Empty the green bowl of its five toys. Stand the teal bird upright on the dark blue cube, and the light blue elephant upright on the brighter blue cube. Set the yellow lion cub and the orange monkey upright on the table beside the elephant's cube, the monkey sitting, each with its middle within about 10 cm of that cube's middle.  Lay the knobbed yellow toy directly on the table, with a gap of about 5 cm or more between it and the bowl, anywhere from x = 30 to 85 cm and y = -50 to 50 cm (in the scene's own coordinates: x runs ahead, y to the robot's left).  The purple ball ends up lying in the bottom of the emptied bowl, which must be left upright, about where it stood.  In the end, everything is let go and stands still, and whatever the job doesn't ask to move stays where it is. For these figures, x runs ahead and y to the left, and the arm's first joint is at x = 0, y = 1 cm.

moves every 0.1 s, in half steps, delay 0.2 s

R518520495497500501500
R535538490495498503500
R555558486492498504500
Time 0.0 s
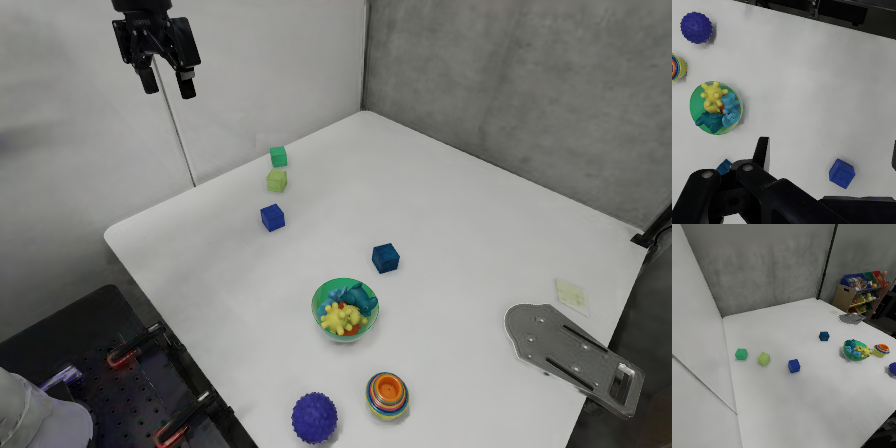C543 R441562386507598482415515550088e392485287

R572572486490496505500
R581576484490496505500
R583576485489496507500
R583574485489496507500
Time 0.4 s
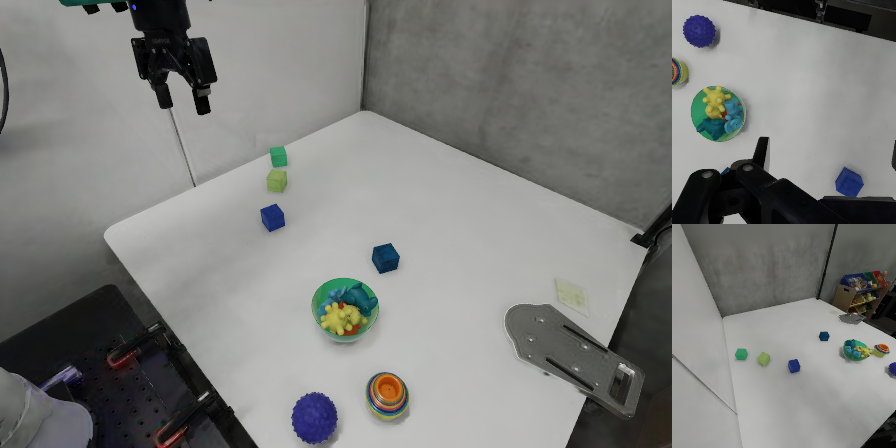C543 R447569384505597478414515549088e395485291

R580572486490496505500
R562552491492496504500
R561550493492496504500
R565550494492494504500
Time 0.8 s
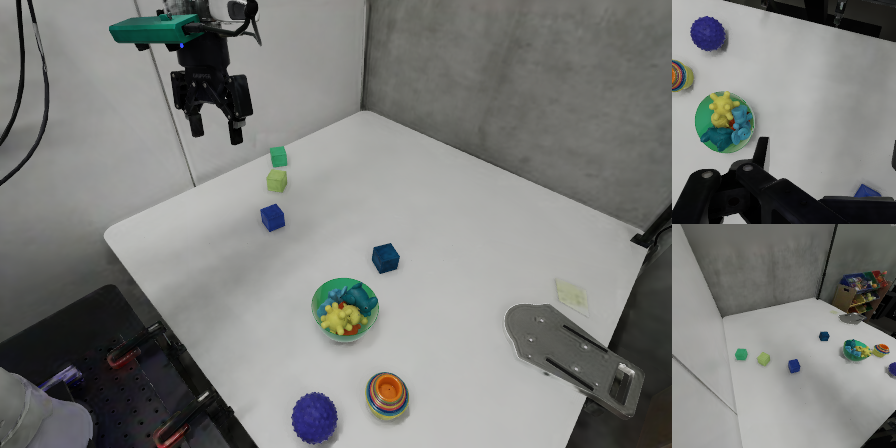C543 R457580382501596473414515548088e401486297

R576556493492494504500
R564546496494496504500
R567550495492496504500
R569554495492496506500
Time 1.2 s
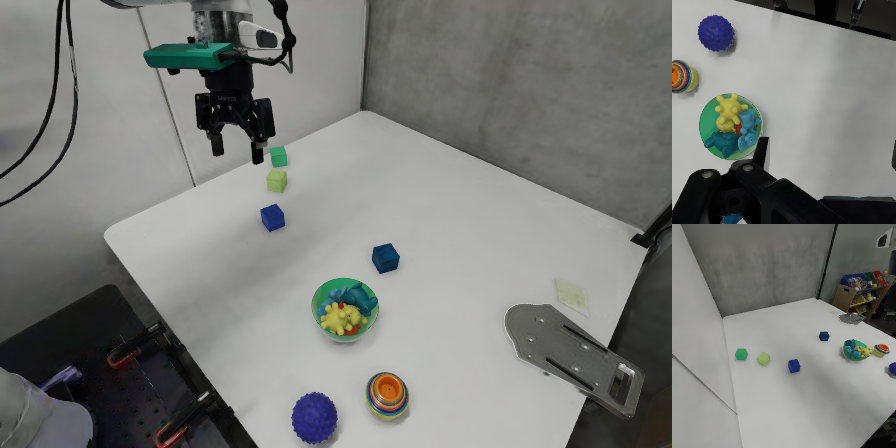C543 R465588380500595469413515546088e407487302

R576560493492496506500
R563548495494496504500
R567552495494496504500
R568556493492496506500
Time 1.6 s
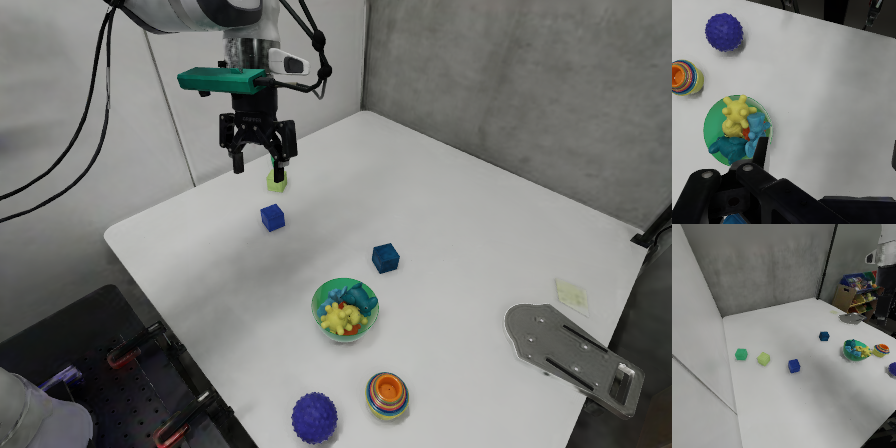C543 R472595378498594465412515545088e413489307

R575562491492496506500
R563550493494496504500
R564556492494496504500
R566558490492496504500
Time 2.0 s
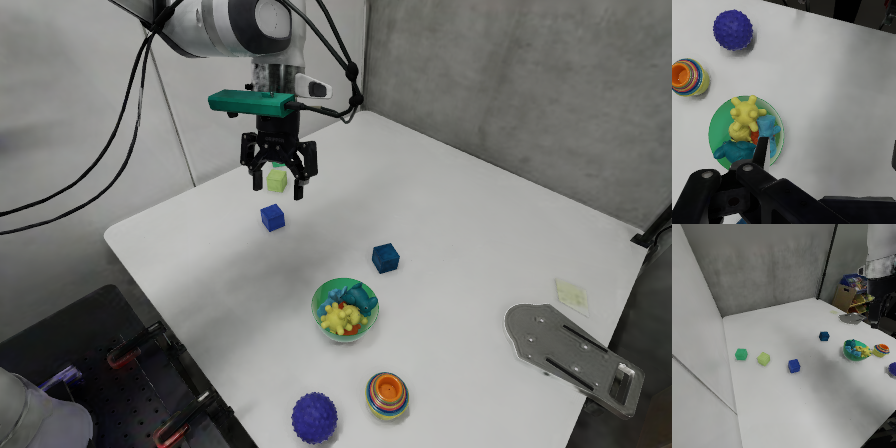C543 R481605376495592461411514544088e421493313

R571566488492496506500
R559554492494496504500
R562560491494496504500
R563562489494496504500
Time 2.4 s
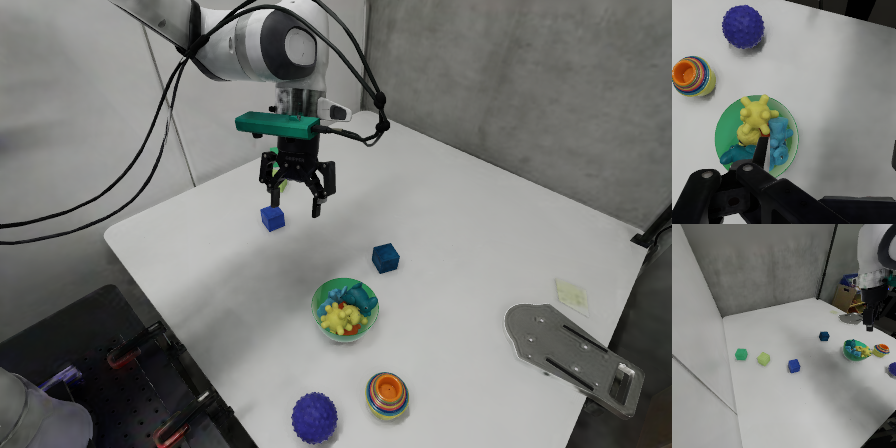C543 R488613374493590458410513543088e427497318

R568568485492496506500
R556556489494496504500
R557562485494496504500
R558566483494496504500
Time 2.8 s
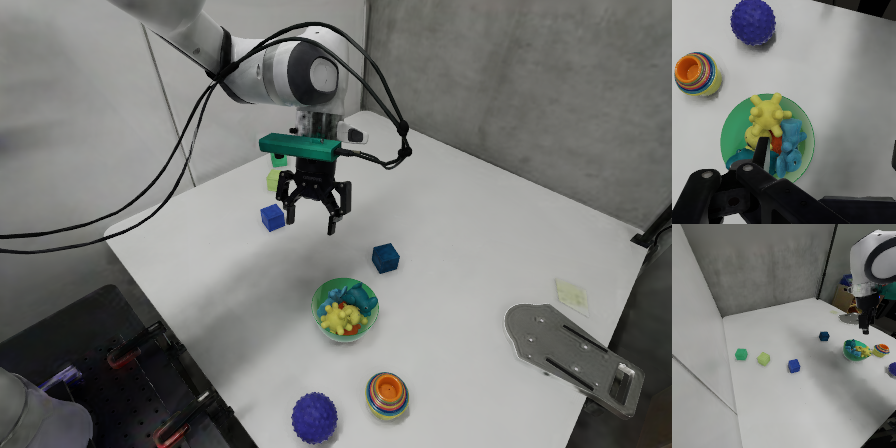C543 R495622372491588454410512541088e434502323

R561572480494496504500
R552558483494496504500
R550562483496496505500
R545558483497496503500
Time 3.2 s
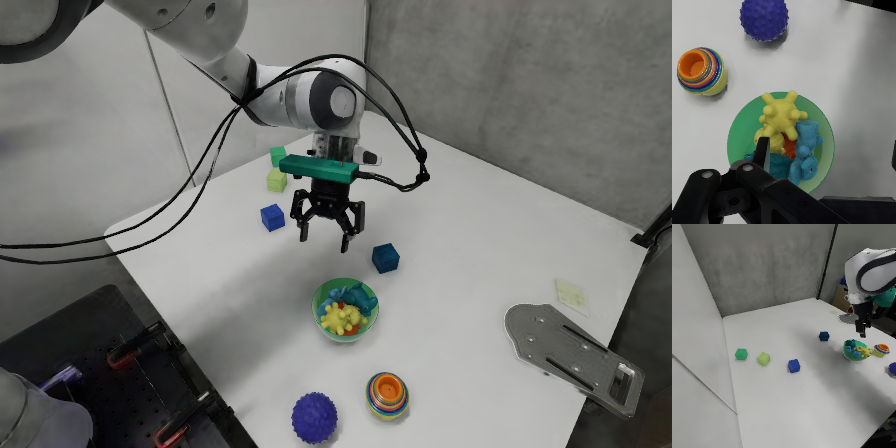C543 R501632369489587451409512540088e440509326

R542556482
R537550483497498501500
R532540485
R525532487
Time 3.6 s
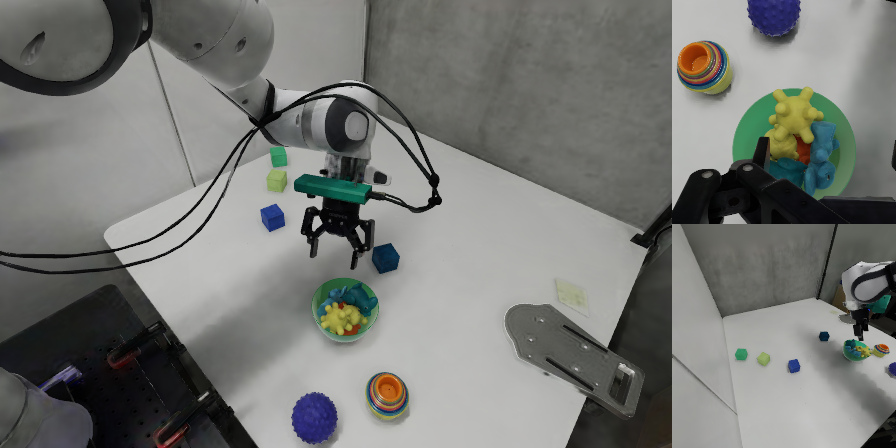C543 R505639366488585449409511540088e445514329

R521526488
R516522489500496500500
R513520487
R513518487
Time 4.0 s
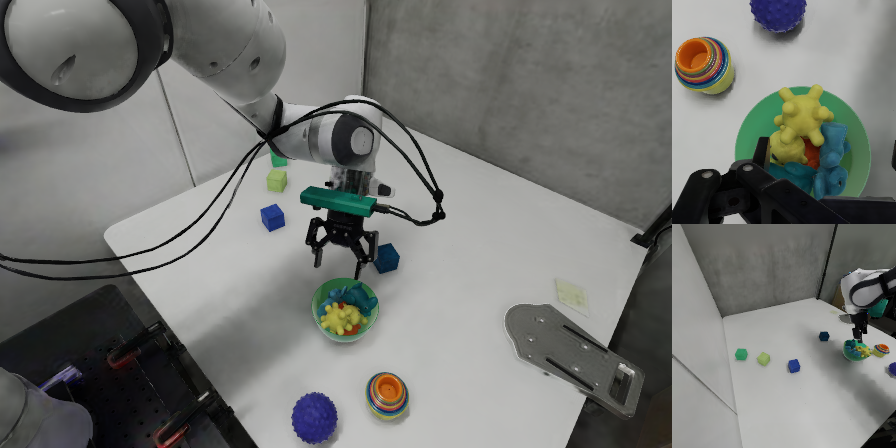C543 R507645364487585449409511540088e448517330

R511518485
R509518484
R509512486
R508508488
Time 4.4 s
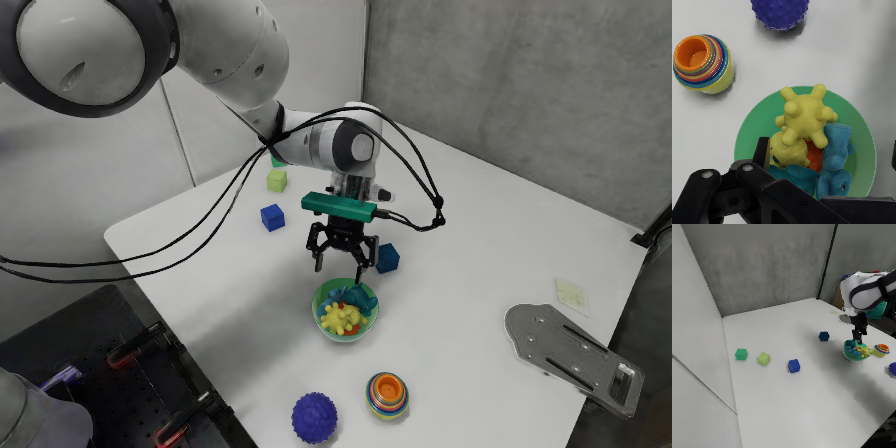C543 R508648363487585448409511540088e448519331

R508504490
R508502490
R508502490
R508502490
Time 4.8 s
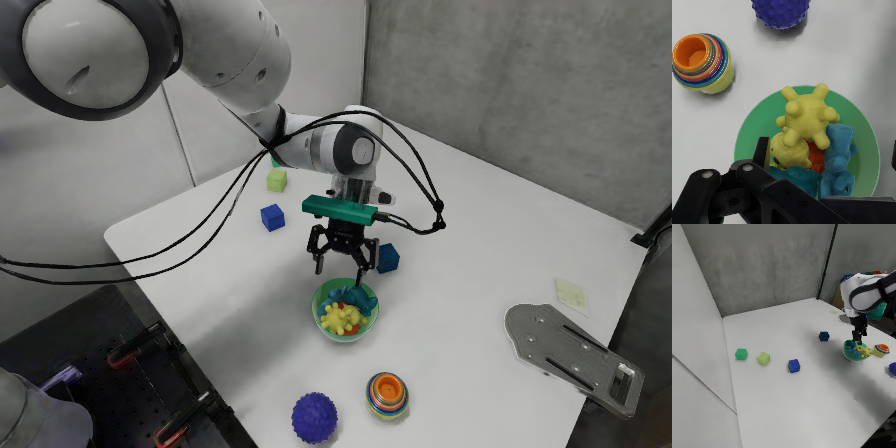C543 R508649363487585448409511539088e449519331

R505502491
R502502492
R499500496
hold
R497496501
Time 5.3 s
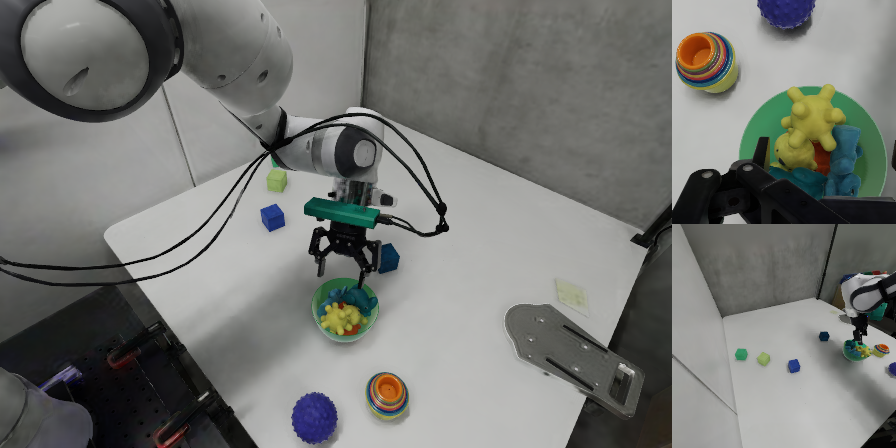C543 R509650362488585448408511539088e449519330

R497496501
R497496501
R497496501
R497496501
R497496501
R497496501
R497496501
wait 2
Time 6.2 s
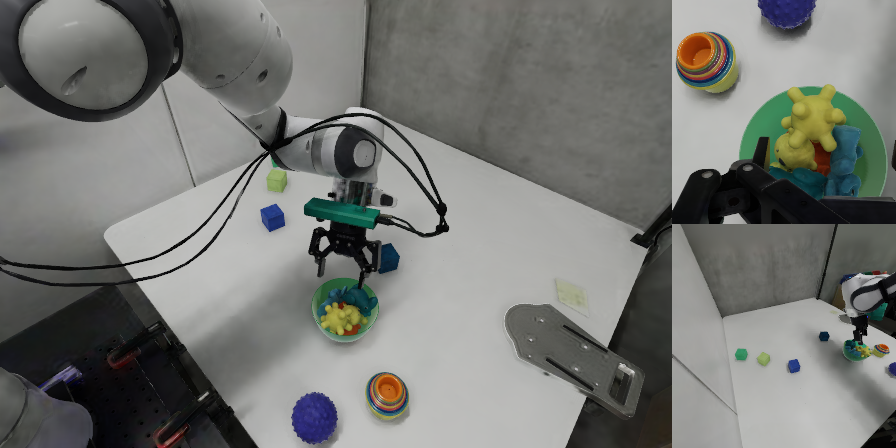C543 R509649362488585449408510538088e449519330

hold
hold
R498520487495498503475
R499538477492496506475
R497558465492496506478
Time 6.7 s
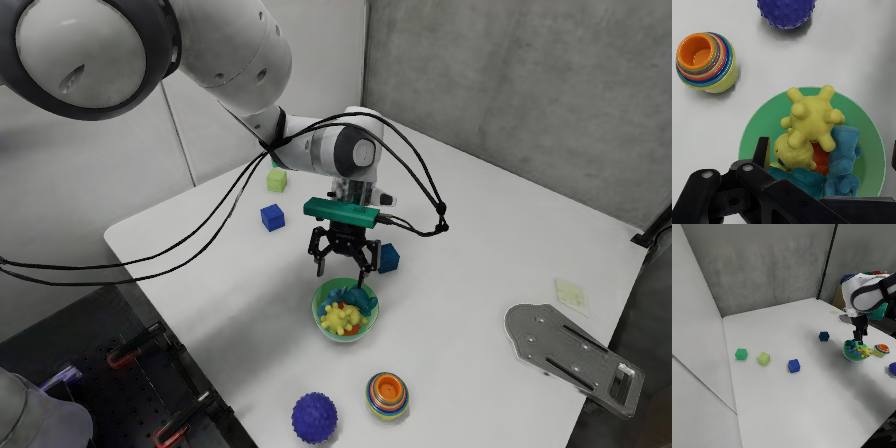C543 R509649362488585448408510538086e449519330

R498570461494496506488
R503568465496496505500
R506560470
R506550477
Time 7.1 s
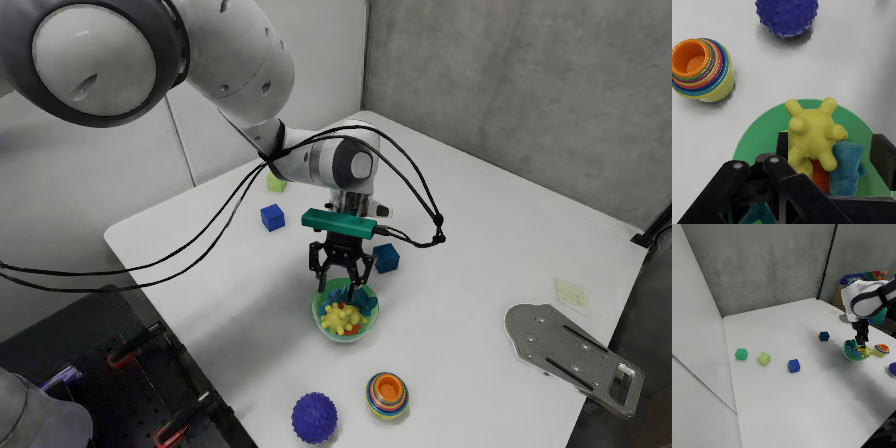C543 R507655357487583445407509536062e450521331

R508536484
R507532485
R508528488
R508530488
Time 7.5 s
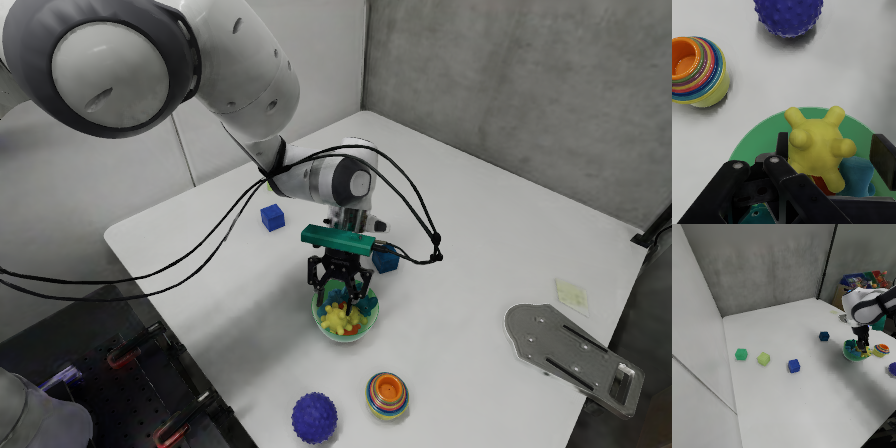C543 R506661354487582445407509535062e452523331

R508530488
R508532488
R509532486
R508528488
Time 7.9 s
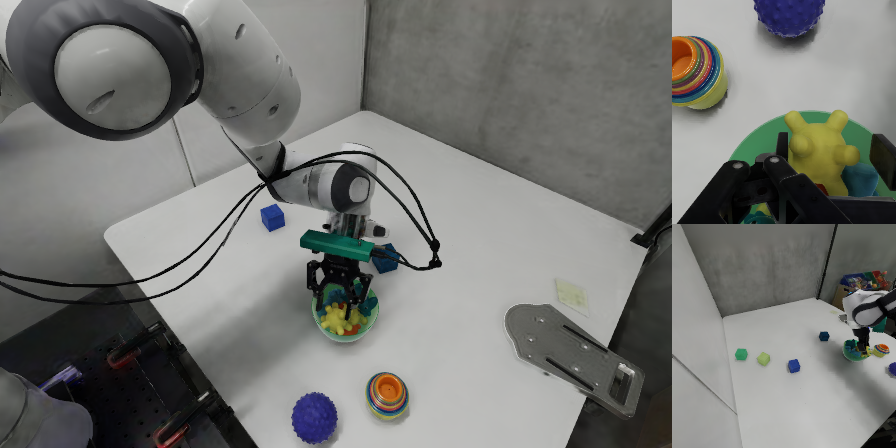C543 R506663352487582445407508535062e452523331

R509524490
R510518495
R509516497
R511514499
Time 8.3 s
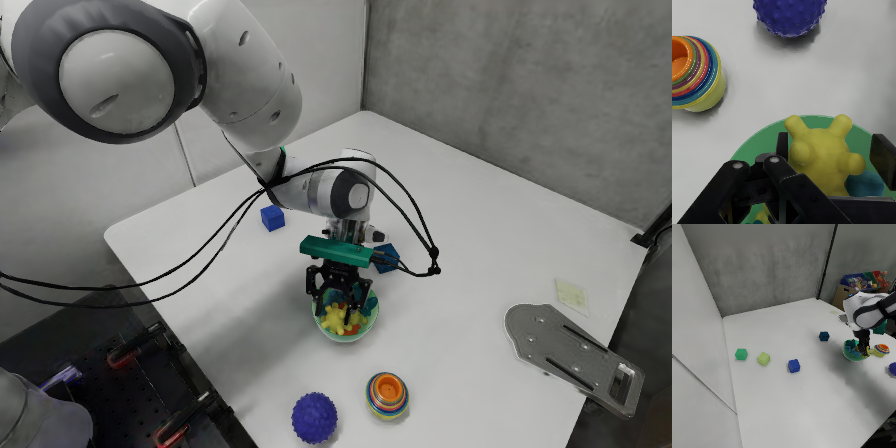C543 R506665351487582445407508535062e453524331

R511514499
R509512499
R509510499
R508506502
R507502504
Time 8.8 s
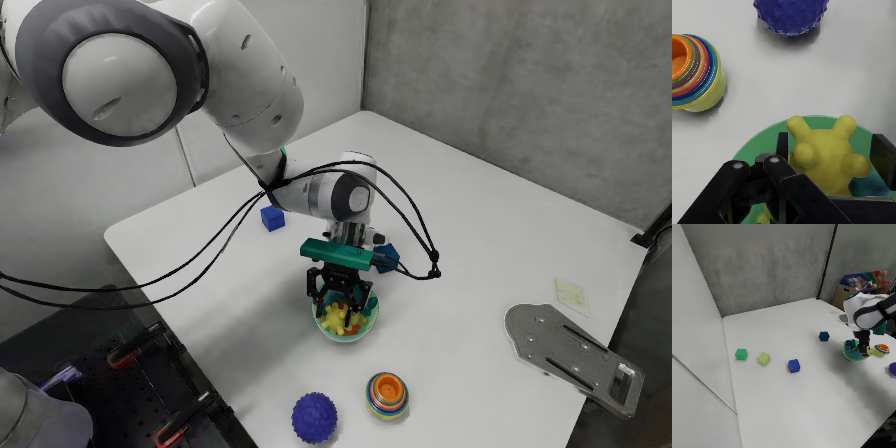C543 R506666351487582445407508535062e453525331

R504500506
hold
hold
hold
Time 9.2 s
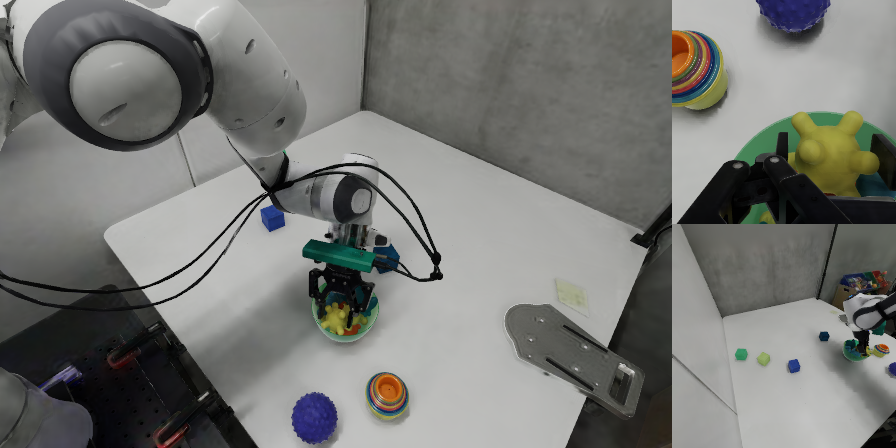C543 R507667351487583445407508535062e454526331

R496498499
R496498499
R496498499
R496498499
R496498499
R496498499
R496498499
R496498499498502499460
R496498499498502499460
R498498499498502499460
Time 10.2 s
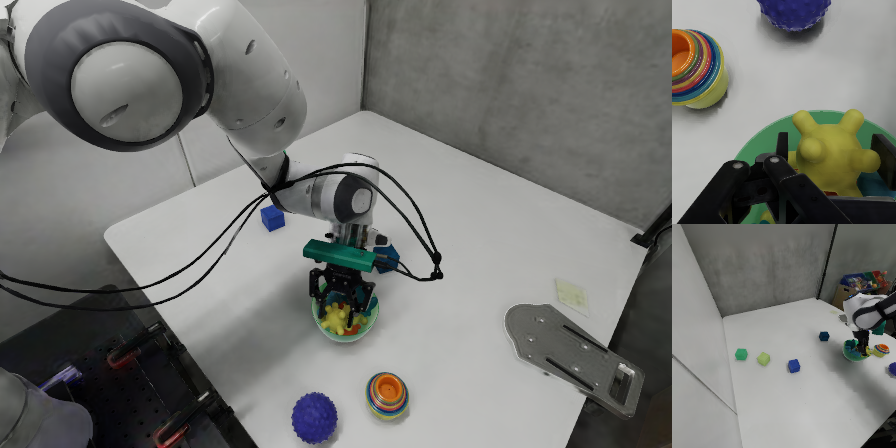C543 R507667351487583445407509535062e454526331

R497498501500502500460
R500500500500502500460
R500500500500500500460
R500500500500500500460
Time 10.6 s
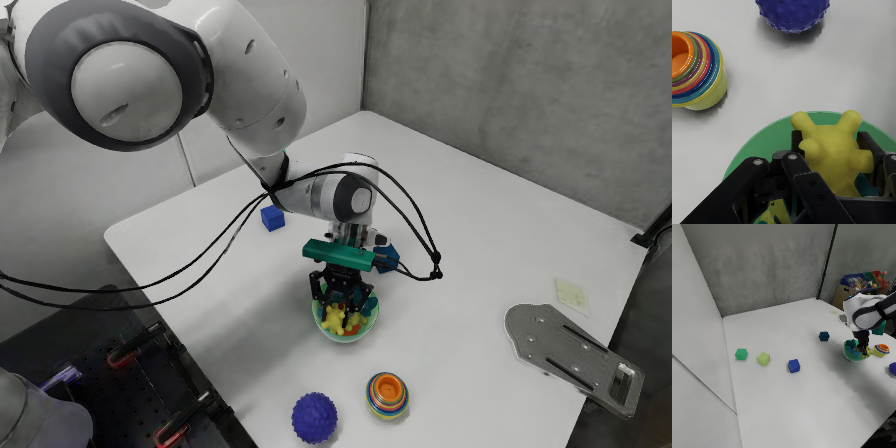C543 R507667351487582445407509535043e454526331

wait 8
R500482500
R500466500
R500446500
R499428502
R522414497499500496490
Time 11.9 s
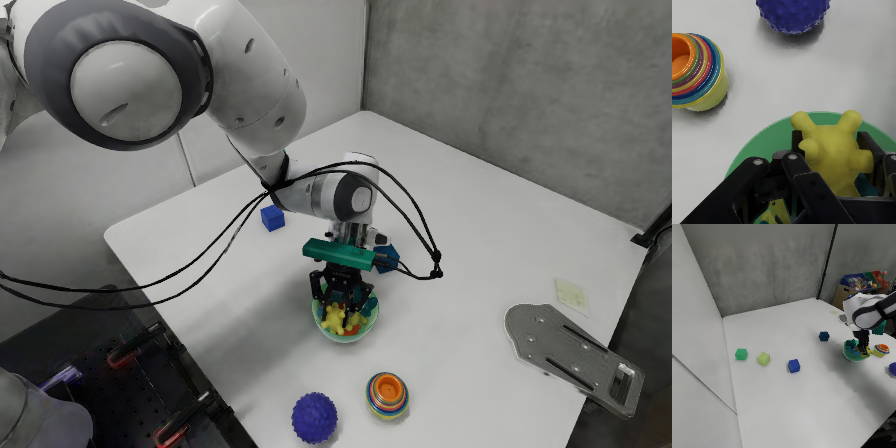C543 R507666351487582444407509535043e454525331

R541406490501500492490
R567426482499498485490
R587448474497498482490
R596470470496496480490
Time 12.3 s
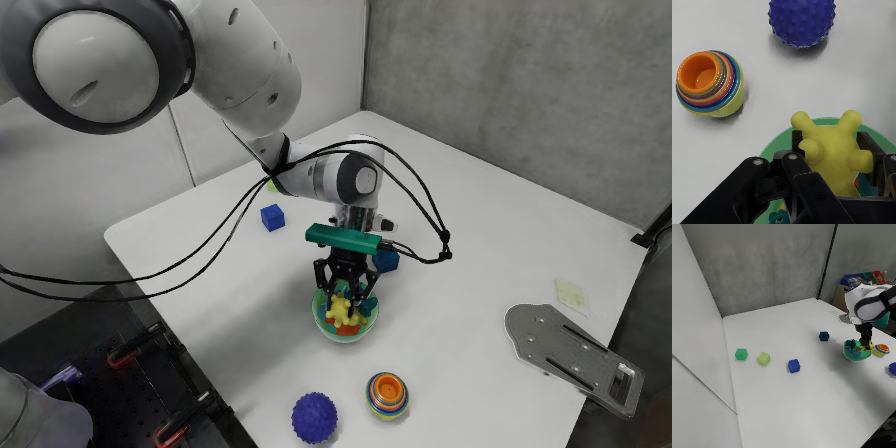C543 R511656351489582444408512536043e452521329

R571488477497498484490
R573504482499498485490
R582518487500498481490
R597528486499498479490
